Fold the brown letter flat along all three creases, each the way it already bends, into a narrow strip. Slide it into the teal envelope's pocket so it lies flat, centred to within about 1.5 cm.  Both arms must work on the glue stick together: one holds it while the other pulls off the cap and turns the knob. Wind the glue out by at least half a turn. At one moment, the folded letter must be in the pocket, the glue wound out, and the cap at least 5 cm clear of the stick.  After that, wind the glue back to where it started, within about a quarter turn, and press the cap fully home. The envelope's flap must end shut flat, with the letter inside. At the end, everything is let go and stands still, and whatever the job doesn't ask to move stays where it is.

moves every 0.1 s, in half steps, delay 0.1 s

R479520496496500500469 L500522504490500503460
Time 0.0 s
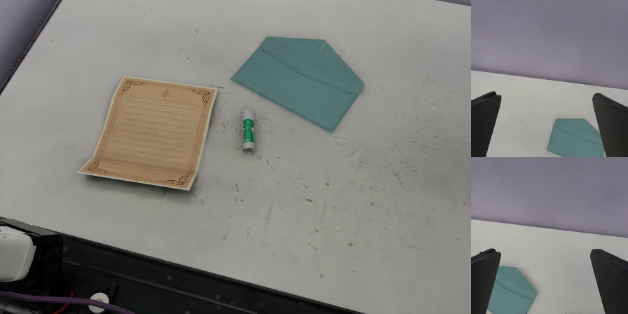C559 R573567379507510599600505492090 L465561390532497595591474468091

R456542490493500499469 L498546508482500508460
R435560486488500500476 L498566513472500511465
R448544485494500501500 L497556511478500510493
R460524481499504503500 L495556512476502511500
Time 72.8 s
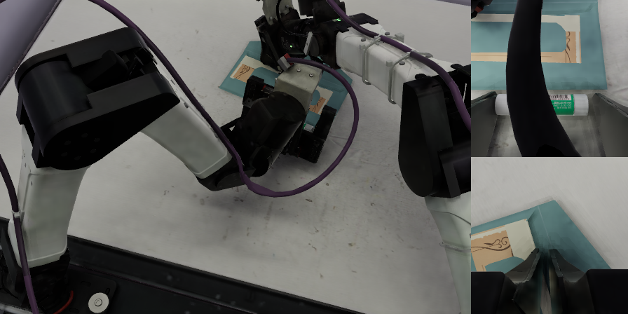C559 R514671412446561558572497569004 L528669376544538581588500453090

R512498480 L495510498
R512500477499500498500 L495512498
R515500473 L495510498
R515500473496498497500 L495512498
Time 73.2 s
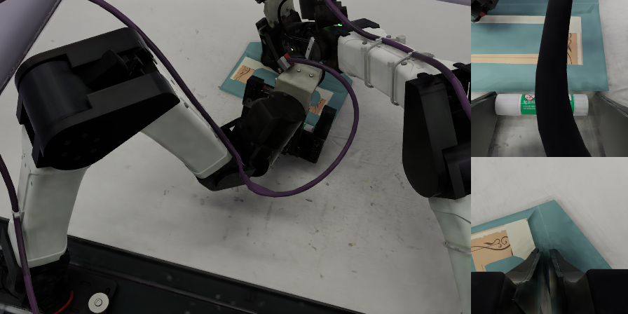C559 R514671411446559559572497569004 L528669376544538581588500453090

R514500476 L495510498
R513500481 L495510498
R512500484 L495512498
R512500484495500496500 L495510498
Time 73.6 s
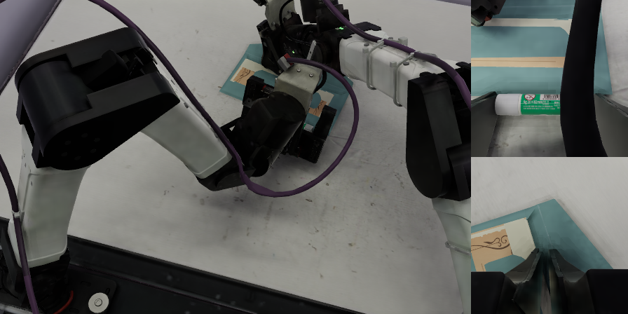C559 R514671410445559559572497570004 L528669376544538581588500453090

R512500484495500496500 L495510498
R512500484495500496500 L495510498
R512500484 L495510498
R508500486 L495512498
R504500491 L495512498
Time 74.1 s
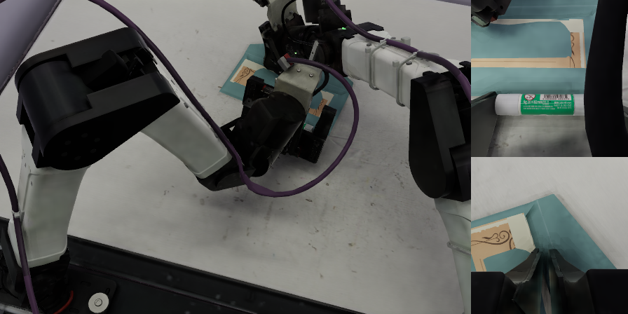C559 R516671409446560558572497570004 L528669376544538581588500453090

R501500493 L495510498
R497500495 L495512498
R498500497 L495512498
L495510498
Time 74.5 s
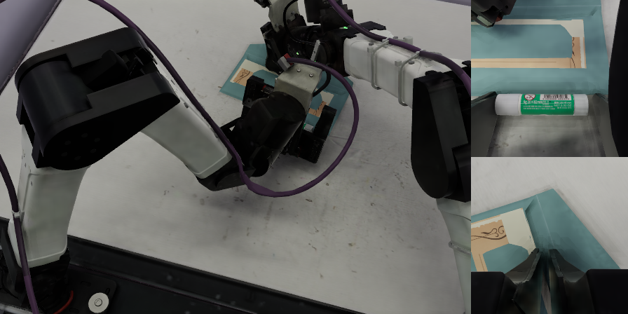C559 R516671409446561558572497570004 L528669376544538581588500453090

L495510498
R497500499 L495510498
R497500499 L495512498
L495510498
R496500497 L495512498
L495512498
L495510498
L495510498
L495510498
L495512498
L495512498
L495512498
R504486503494486497500 L495510498
R510472506490472494500 L495512498
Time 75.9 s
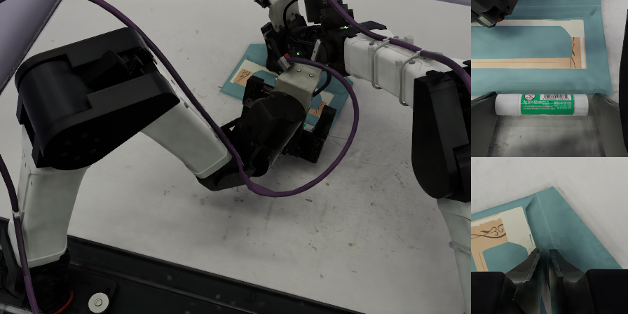C559 R517671408447562558571497570004 L528669376544538581588500453090

R527448512486466496500 L495512498
R546440525492468502500 L495510498
R578454532497478506500 L495512498
R603464541500488512500 L495512498
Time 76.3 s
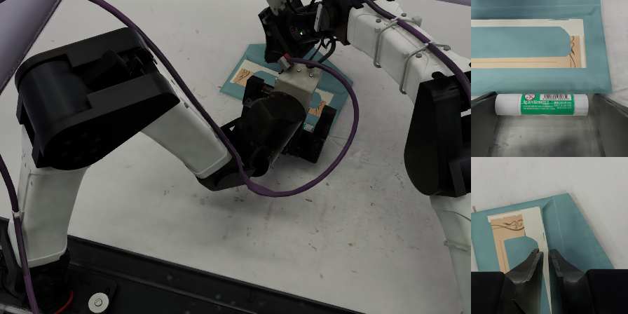C559 R518661407440568542560504580004 L528669376544538581588500453090

R602474546503494514500 L495510498
R597482554508496518500 L495510498
R590488555512496521500 L495512498
R584490556513496520500 L495512498
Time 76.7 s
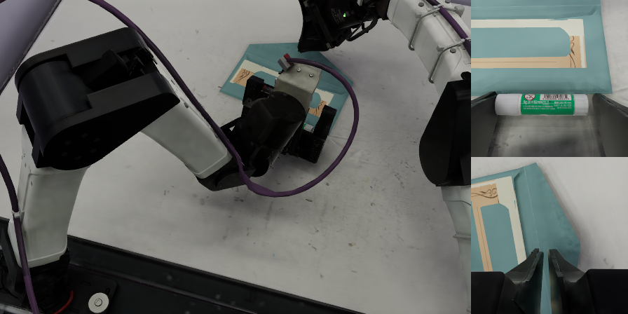C559 R533659409436567538560512579004 L528669376544538581588500453090

R572502554516496516500 L495510498
R561510548518496511500 L495510498
R548520537516496507500 L495510498
R537514537519494505500 L495512498
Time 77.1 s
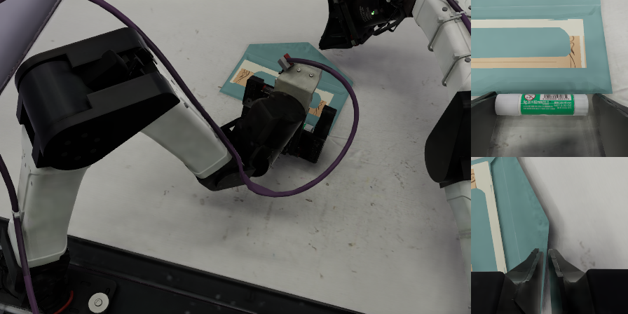C559 R542663411433565536560518578004 L528669376544538581588500453090

R525506541524496505500 L495512498
R521502541525496504500 L495512498
R517502543525498504500 L495510498
R519506542525498504500 L495512498
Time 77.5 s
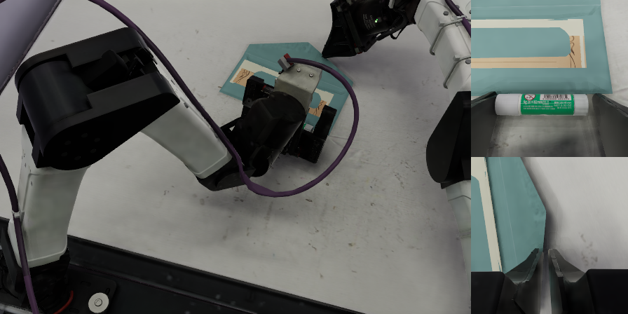C559 R543671409432566532558522578004 L528669376544538581588500453090

R517476550534500504500 L495510498
R520470555535502501500 L495510498
R520472555535502501500 L495512498
R520472555532502500500 L495510498
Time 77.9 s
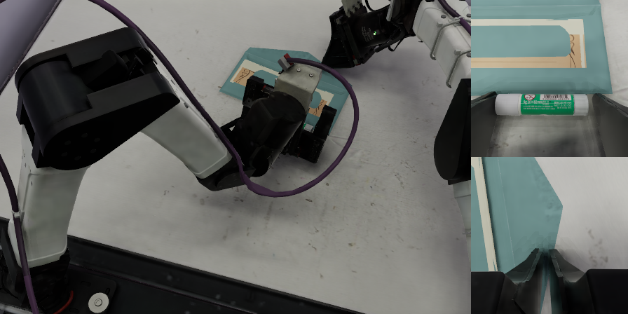C559 R543671409431564533557522579004 L528669376544538581588500453090

R521474554531502501500 L495512498
R521474554530502499500 L495510498
R521474554530502499500 L495512498
R521474554530502499500 L495512498
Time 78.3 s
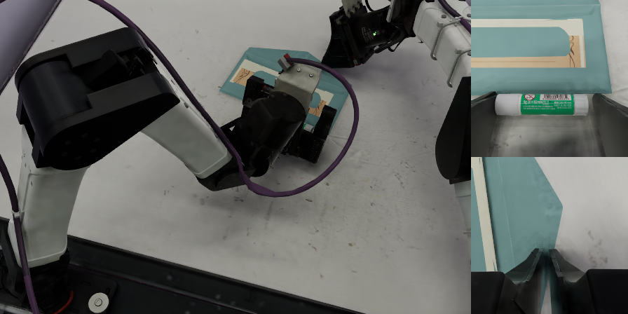C559 R542671409431564533557521579004 L528669376544538581588500453090

R518474552528502500500 L495510498
R516478544525502500500 L495512498
R514480538521502500500 L495512498
R509484529514502501500 L495510498
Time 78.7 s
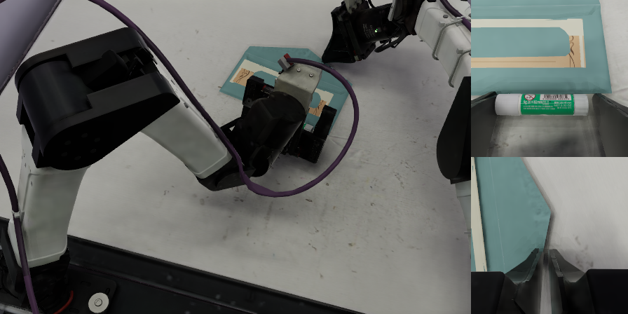C559 R544669414431561539558514581004 L528669376544538581588500453090

R502490515509500500500 L495512498
R497494506 L495512498
R496502500 L495510498
R496504497 L495510498
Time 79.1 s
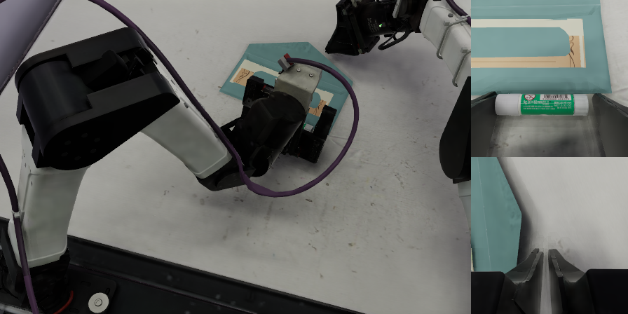C559 R545667416431559542558510581004 L528669376544538581588500453090

R497506495 L495512498
R498504497 L495510498
R500506496 L495510498
R500506496 L495510498
R500506496 L495512498
R500506496 L495512498
R503506496 L495510498
R501506497 L495510498
R501506497 L495510498
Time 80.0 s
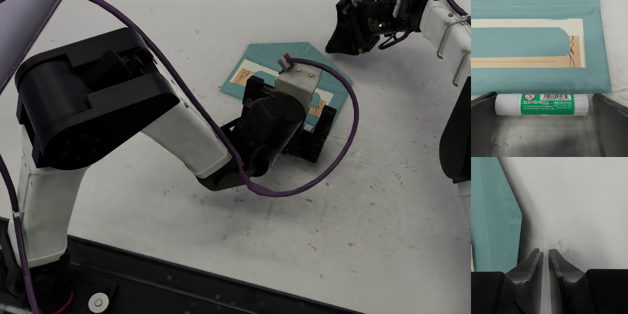C559 R545667416431559542558510581004 L528669376544538581588500453090

R499506498 L495512498
R502506499 L495510498
R502506499 L495510498
R492508498502500499500 L495510498
R483510498507502496500 L495512498
R470504483507502492500 L495512498
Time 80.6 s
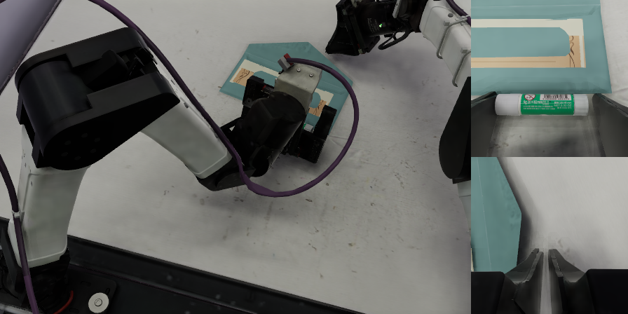C559 R545670416432560541558511581004 L528669376544538581588500453090

R457480472508502489500 L495512498
R443458463509502483500 L495510498
R436446460511502482500 L495510498
R432442456514500483500 L495512498
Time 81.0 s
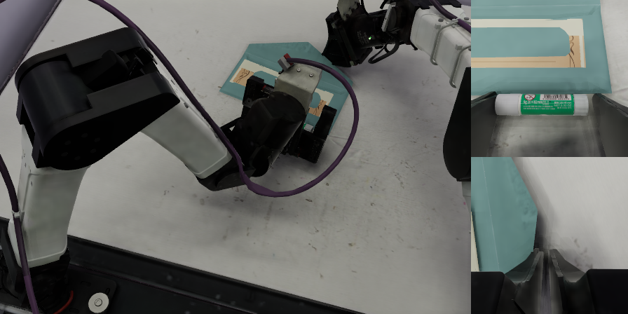C559 R542671412437564544560503580005 L528669376544538581588500453090

R425444448511498487500 L495510498
R426454454508496493500 L495510498
R437470462507496496500 L495510498
R467472477509500500500 L495510498
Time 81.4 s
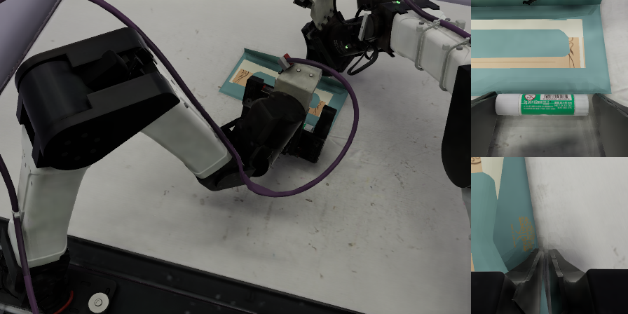C559 R530670403440568542556499583005 L528669376544538581588500453090

R482474480507502501500 L495510498
R488478479 L495510498
R488484479502502499500 L495510498
R487490477 L495510498
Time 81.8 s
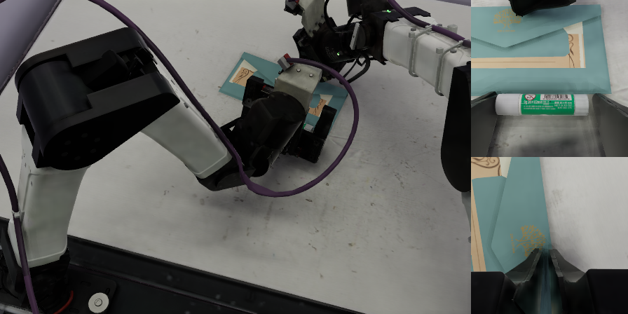C559 R530670402440567544557496582005 L528669376544538581588500453090

R488494475496502500500 L495510498
R489500472493500499500 L495510498
R488504470491500500500 L495510498
R489508467490500499500 L493510499
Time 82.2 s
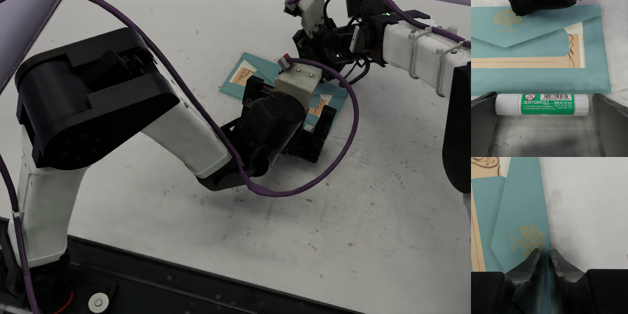C559 R530670402441567545557495582005 L528669376544538581588500453090

R489508467490500499500 L495510498
R489508467490500499500 L495510498
R489508467490500499500 L495510498
R489508467490500499500 L493510499
R490508469490500499500 L495510498
R491508471488500500500 L493510499
R493508479489500501500 L495510498
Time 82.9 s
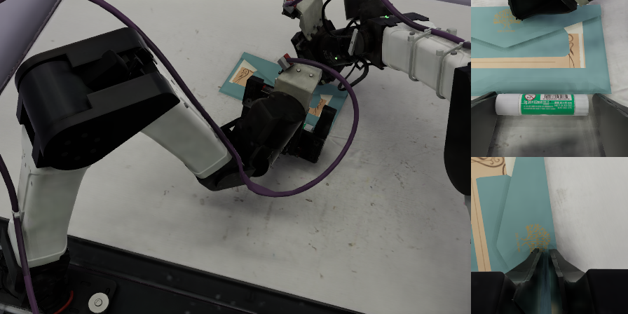C559 R529670400441567545557495582005 L528669376544538581588500453090

R497508483491500500500 L493510499
R500508488494500501500 L493510499
R500508491 L495510498
R500506491 L493510499
